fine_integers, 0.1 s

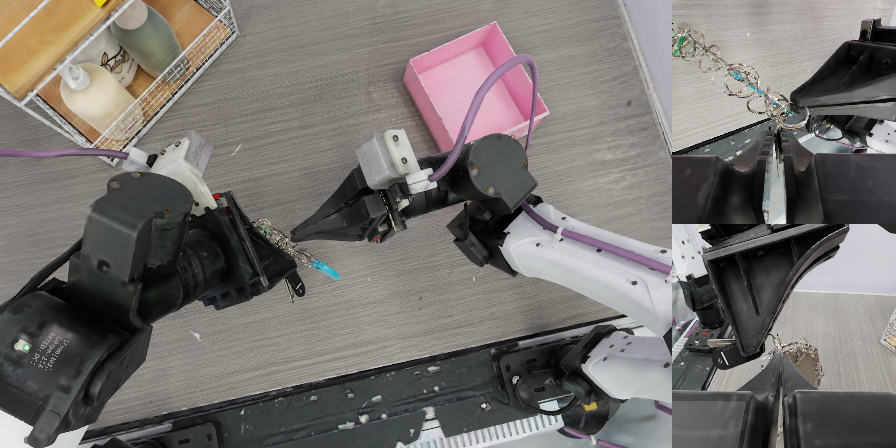R 237 23 237, -11 99 11, 99 11 -2, 3. L 211 55 235, 31 -56 -77, 3 -80 60, 6. Camera 141 5 764, 18 -4 -98, -22 -98 0
23683,2318,23677,-10645,-11633,-11538,251,21146,5509,23525,24791,1639,3797,567

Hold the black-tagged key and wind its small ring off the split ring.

25942,2083,25462,-10796,-11319,-13032,0,18771,6129,21602,25697,1706,2361,0
